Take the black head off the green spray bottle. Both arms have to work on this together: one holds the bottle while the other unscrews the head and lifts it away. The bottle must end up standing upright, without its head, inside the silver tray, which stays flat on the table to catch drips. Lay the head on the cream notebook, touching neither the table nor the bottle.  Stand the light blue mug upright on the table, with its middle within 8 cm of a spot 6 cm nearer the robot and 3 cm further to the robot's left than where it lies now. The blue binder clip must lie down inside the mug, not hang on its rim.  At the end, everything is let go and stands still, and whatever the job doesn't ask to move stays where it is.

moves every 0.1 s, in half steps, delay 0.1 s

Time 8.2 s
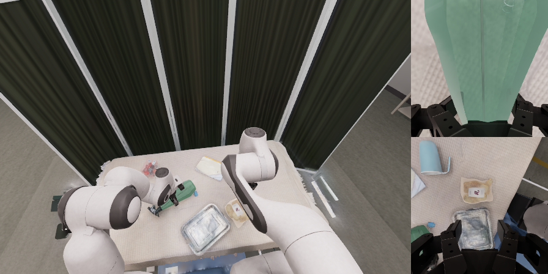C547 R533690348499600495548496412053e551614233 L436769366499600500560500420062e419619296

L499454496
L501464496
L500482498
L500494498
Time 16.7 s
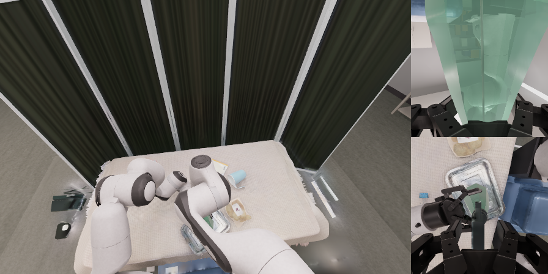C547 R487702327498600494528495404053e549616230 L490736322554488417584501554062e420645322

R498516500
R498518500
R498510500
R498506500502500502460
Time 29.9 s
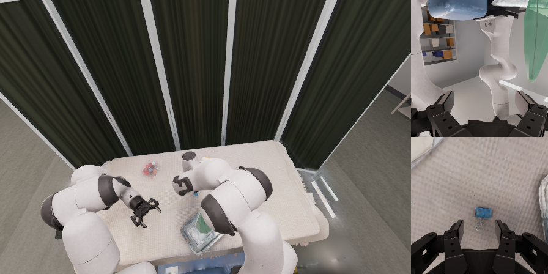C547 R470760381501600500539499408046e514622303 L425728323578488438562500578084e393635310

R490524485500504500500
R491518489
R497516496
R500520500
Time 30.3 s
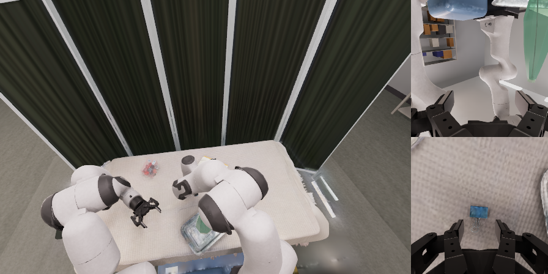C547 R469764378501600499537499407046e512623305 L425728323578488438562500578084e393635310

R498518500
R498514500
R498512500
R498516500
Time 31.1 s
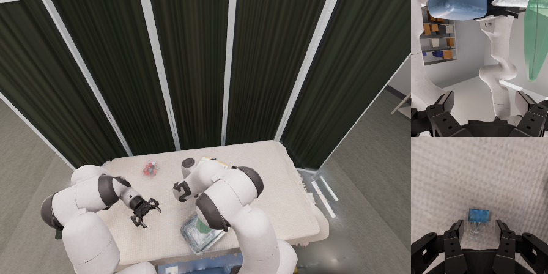C547 R469769378501600500537499407046e511626307 L425728323578488438562500578084e393635310

hold
hold
R500504500500506502500
R498510502500510502500
R498518502502510500500
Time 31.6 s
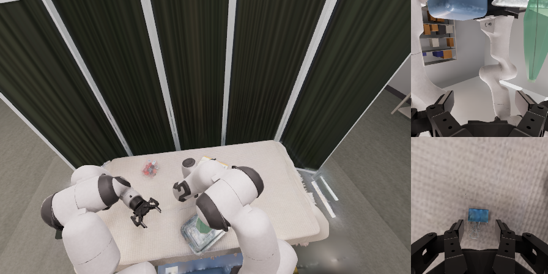C547 R469769378500600499533499406046e510626307 L425728323578488438562500578084e393635310

R496522503502510498500
R496520503500506500500
R498514504
R499508504500502500460
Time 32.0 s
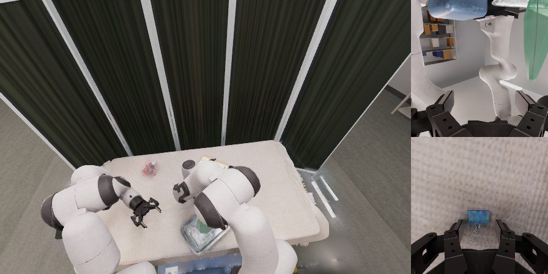C547 R468773378500600499529499404046e509628309 L425728323578488438562500578084e393635310

R498504502500500500460
R496502501502500500460
R498502502500500500467
R500504500500500498470
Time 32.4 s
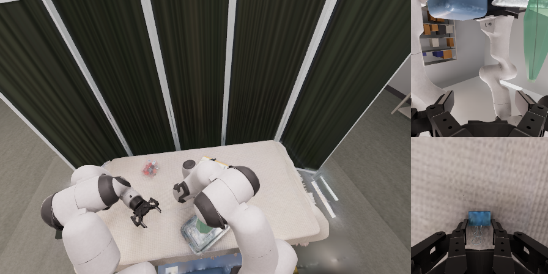C547 R468773378500600500529500404030e509628309 L425728323578488438562500578084e393635310

R500504500500500498470
R500484500500500500470
R500464500
R502446500
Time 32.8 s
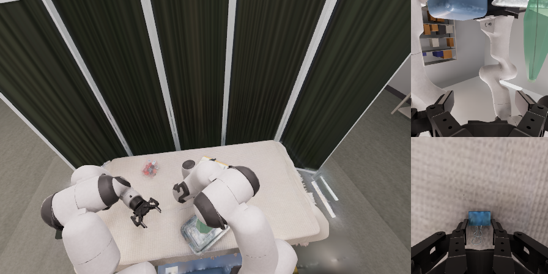C547 R467771379500600500529500404030e510627308 L425728323578488438562500578084e393635310

R504442499
R504470499
R502494498
R502506498
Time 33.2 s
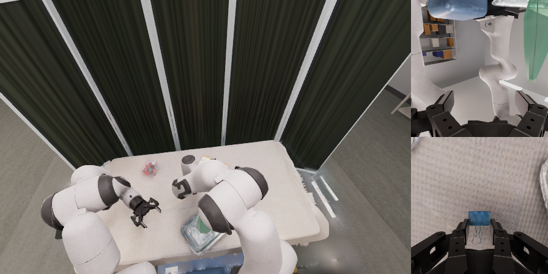C547 R468764378500600499529499404030e513623304 L425728323578488438562500578084e393635310

hold
hold
hold
hold
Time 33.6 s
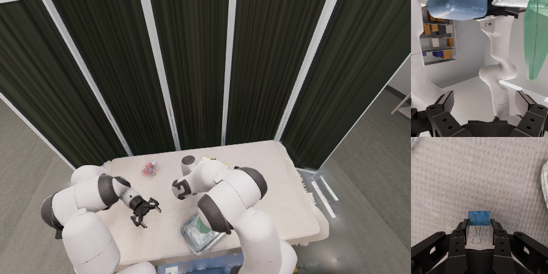C547 R468764378500600500529500404030e512623304 L425728323578488438562500578084e393635310

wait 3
R514490520503498494490
R527480538507496489490
R542472552508494485490
R544472548508492485490
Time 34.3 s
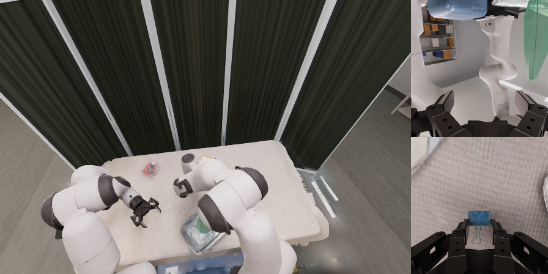C547 R473760385506600504532502405030e513623304 L425728323578488438562500578084e393635310

R539480539508494487490
R544484534508494487490
R555488531508492483490
R558486534508492483490
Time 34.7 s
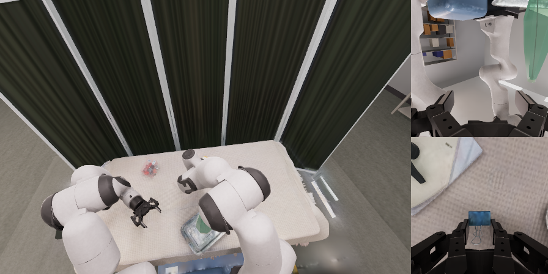C547 R483757393517598510537503407030e514622304 L425728323578488438562500578084e393635310

R561490526508490483490
R562494518508490481490
R569496515511492479490
R567502511510492481490
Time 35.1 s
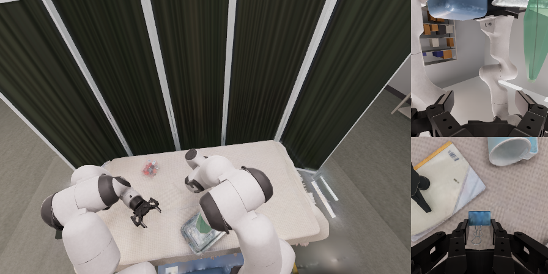C547 R497755397529594518544503410030e514622303 L425728323578488438562500578084e393635310

R568508503508490481490
R563510498508492483490
R555514493508494485490
R546516490505494489490
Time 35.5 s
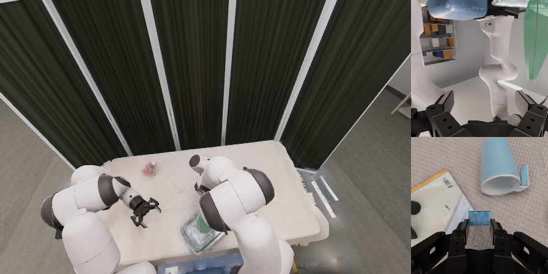C547 R511756397540588525549502413030e514621303 L425728323578488438562500578084e393635310

R540520489503494490490
R531516492503496492490
R516508498503498494490
R511508495502498496490
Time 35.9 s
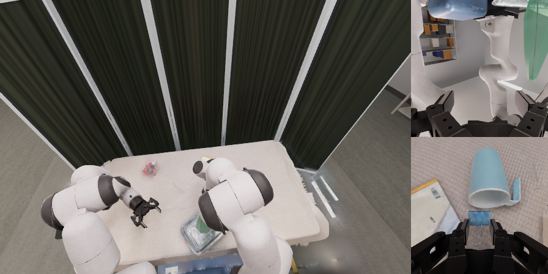C547 R518759395545585527552500414030e513622303 L425728323578488438562500578084e393635310

R513510496
R517512494502498496490
R515510496
R511506495502498496490
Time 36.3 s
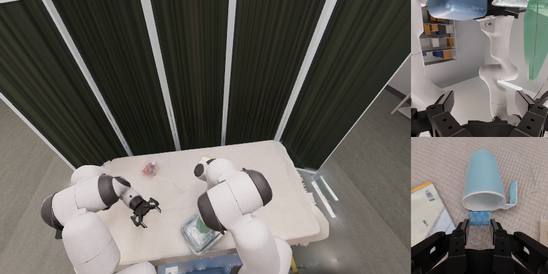C547 R521761394547584529553500415030e513622303 L425728323578488438562500578084e393635310

R511508495
R510508497500498498490
R506508499
R502504500
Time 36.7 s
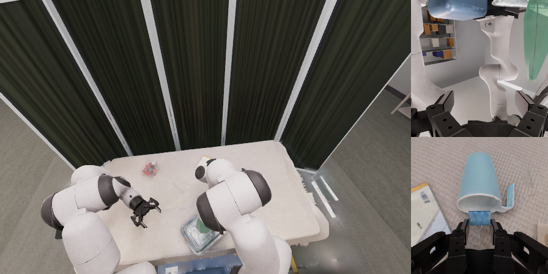C547 R523762393548583529553499415030e512622303 L425728323578488438562500578084e393635310

hold
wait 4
R507506505
R513510510
R520516515
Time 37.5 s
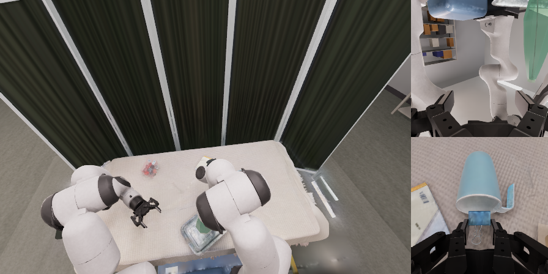C547 R524763394548583530553500415030e511623304 L425728323578488438562500578084e393635310

R518516514
R513510512
R509508509
R507508507
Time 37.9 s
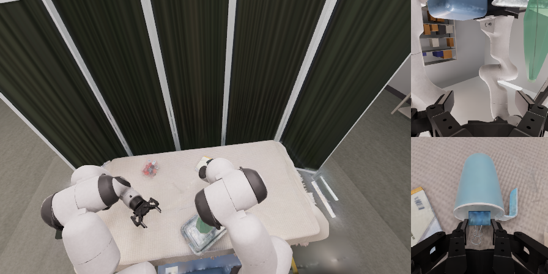C547 R527765396547583530553500415030e510626307 L425728323578488438562500578084e393635310

R511510507
R509508507
R507506507
R507506507
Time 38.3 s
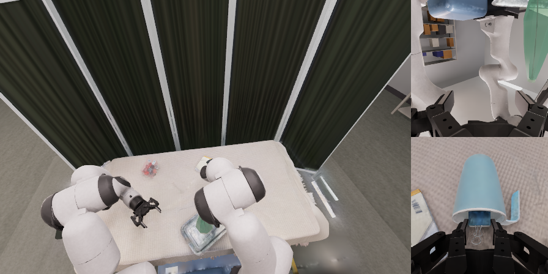C547 R529767397547583530553500415030e510627308 L425728323578488438562500578084e393635310

R505506505
R504504502500500498514
R500500500500500498507
R500500500502500500507
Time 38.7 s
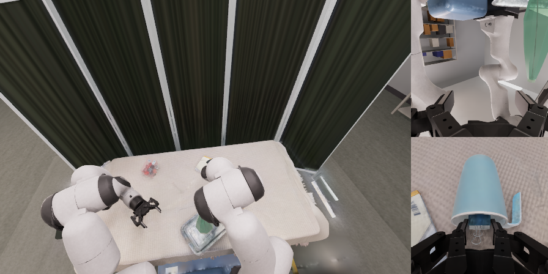C547 R530768398548583530554499416037e510628309 L425728323578488438562500578084e393635310

hold
hold
hold
hold
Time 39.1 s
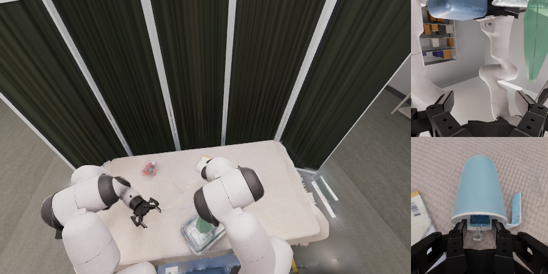C547 R530768398548583530554500416037e510627308 L425728323578488438562500578084e393635310

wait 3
R492490497
R487480494
R481456488
R480442481
R490438487495500505540
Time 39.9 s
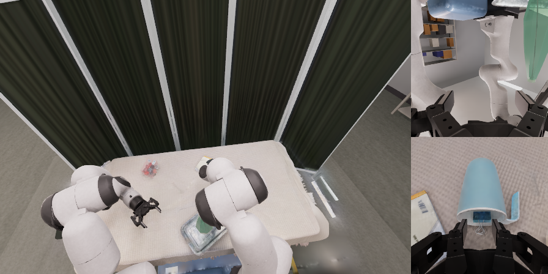C547 R526760396547582531554501416037e513623305 L425728323578488438562500578084e393635310

R499444494491500509540
R521470509488500515540
R530492516488500519535
R534522518488500517526
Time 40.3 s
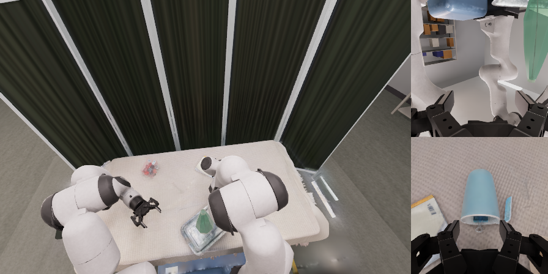C547 R529753397540588525553500415067e521618301 L425728323578488438562500578084e393635310

R528530518492500513517
R510526513495500507508
R505522509
R507518507
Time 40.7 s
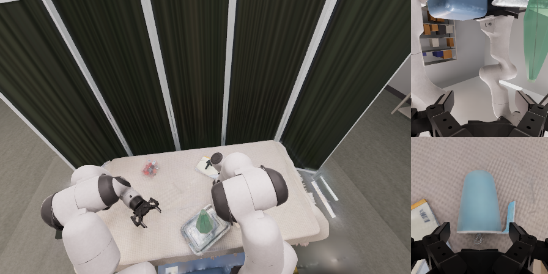C547 R533758400534592521553500415085e523621306 L425728323578488438562500578084e393635310

R509522505
R507520505
R503510504
R501508504
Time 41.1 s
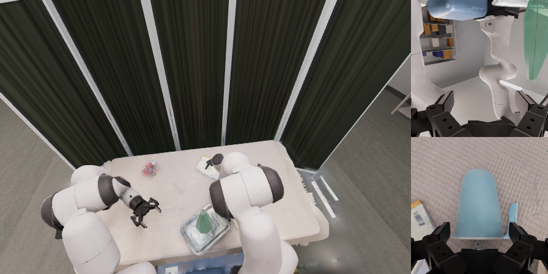C547 R535762401534592521553499415085e521623309 L425728323578488438562500578084e393635310

R503510504
R505516505
R505514505
R501506504
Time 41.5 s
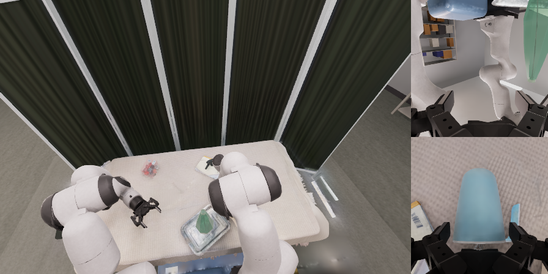C547 R536764401534592521553499415085e521624311 L425728323578488438562500578084e393635310

hold
hold
hold
hold
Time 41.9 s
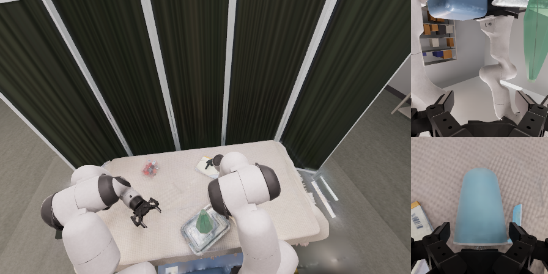C547 R535764402534592521553500415085e521624311 L425728323578488438562500578084e393635310

hold
hold
hold
R504512501
R508524501
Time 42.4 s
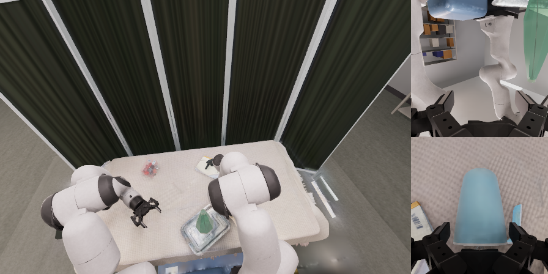C547 R536765401534592521553499415085e520625312 L425728323578488438562500578084e393635310

R507528505
R505524509
R501510508502500500460
R499504504500500500460
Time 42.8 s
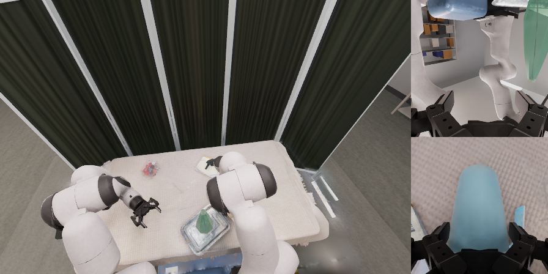C547 R537769402534592521553499415081e519627314 L425728323578488438562500578084e393635310

R500502502500500500460
R502502500500500500460
R502502502500500500460
R500502502500500500460
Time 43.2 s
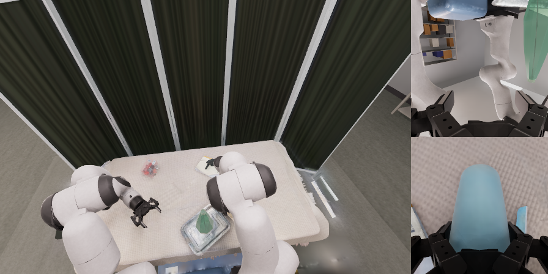C547 R537769402534592521553499415073e520627314 L425728323578488438562500578084e393635310

R500486502
R500470502
R500448498
R502440496
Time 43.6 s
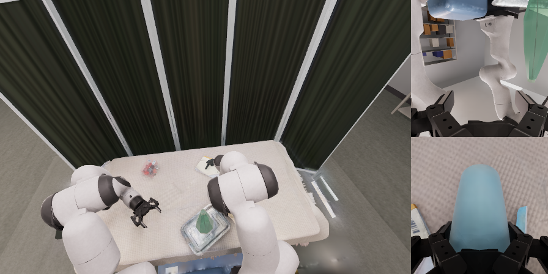C547 R537764403534592521553500415073e521625312 L425728323578488438562500578084e393635310

R501450494
R501460496
R501482496
R502494498
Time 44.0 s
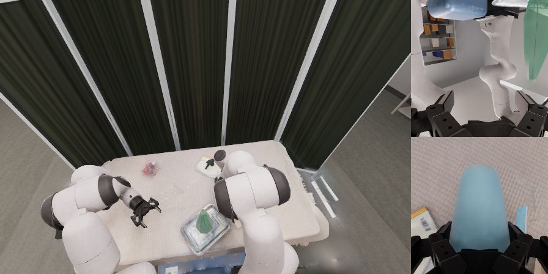C547 R537755403534592521553500415073e525620307 L425728323578488438562500578084e393635310

R502502498
hold
hold
hold
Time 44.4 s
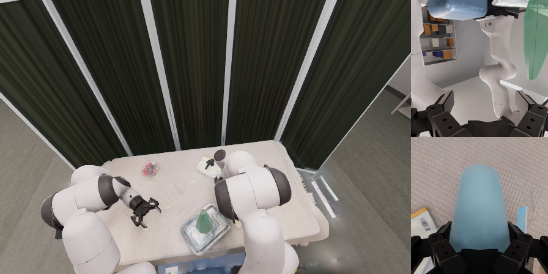C547 R537756402534592521553499415073e526620306 L425728323578488438562500578084e393635310

R501498496497500508490
R501496494492500515490
R501494490485498526490
R500494488480498530490
R494494487478500533490
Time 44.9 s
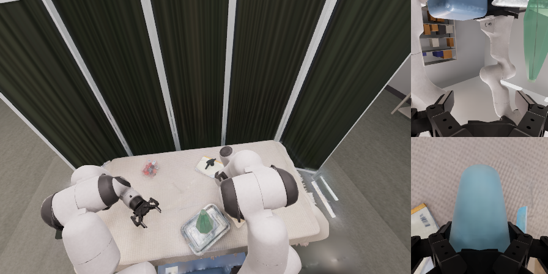C547 R538755401519597512554500416073e531619306 L425728323578488438562500578084e393635310

R491494489478500533490
R493492491480500534490
R495492489480500534490
R494494487480498534490
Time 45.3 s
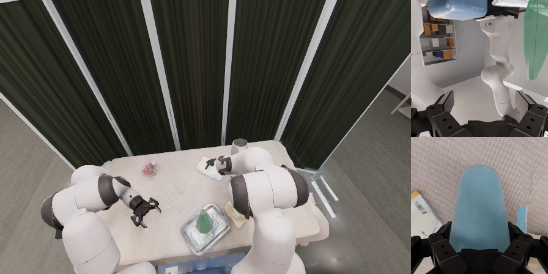C547 R537754398496600497553500415073e537619308 L425728323578488438562500578084e393635310

R493494491479498536490
R495494493480500534490
R495492493480500534490
R493492491480500534490
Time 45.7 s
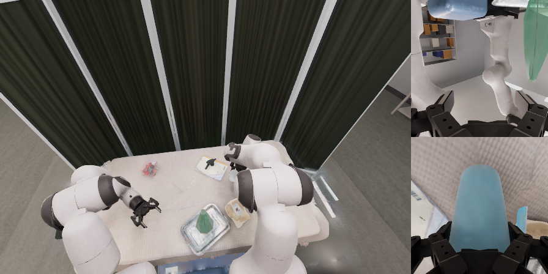C547 R536752395473595482554500416073e543621312 L425728323578488438562500578084e393635310

R493492491480500534490
R497492492480500534490
R497490494480500534490
R495490493480500534490
